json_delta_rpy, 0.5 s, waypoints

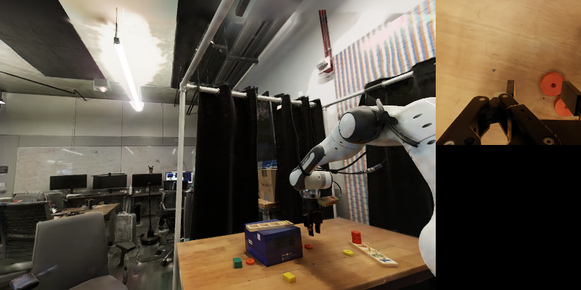R 599 -285 67, -1 0 -100, -16 99 0, 52. Camera -63 498 392, 91 -40 14, -39 -92 -4

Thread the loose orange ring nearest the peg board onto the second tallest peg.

{"arm": {"position": {"x": 12.4, "y": 32.0, "z": -17.5}, "rotation": {"roll": 0.1, "pitch": -0.1, "yaw": 5.6}}}
